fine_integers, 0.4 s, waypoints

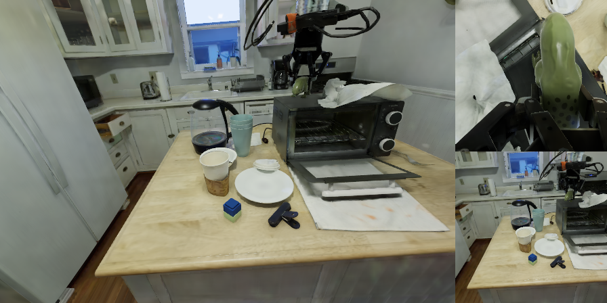R 689 -147 265, 2 0 -100, 97 24 2, 42. Camera 379 407 350, 71 -53 -46, -63 -77 -7
68888,-14748,26468,19292,24663,184,4238

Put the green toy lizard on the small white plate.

66661,805,26664,23063,21265,-51,206
